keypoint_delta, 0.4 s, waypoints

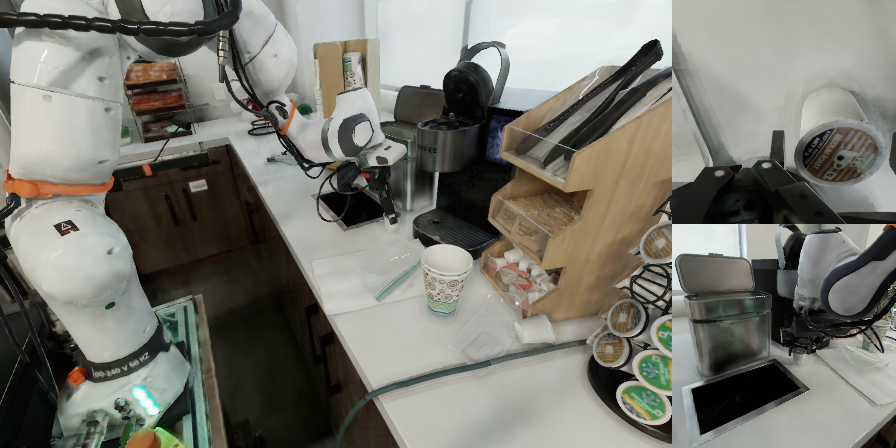R 115 444 793, 28 96 0, 0 0 100, 64. Camera 487, -4 50 87, 100 9 0

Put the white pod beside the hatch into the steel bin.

R498499498499500505499501496
